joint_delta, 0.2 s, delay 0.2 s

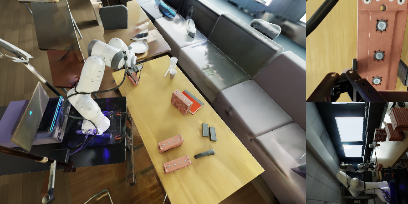R joints 42 41 21 -112 -27 148 -34, 277 544 102, 2 0 -100, -92 -40 -1, 61. Camera 379 -481 1173, 6 53 -84, 100 -10 1

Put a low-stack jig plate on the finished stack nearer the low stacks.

R405394520356539543480459
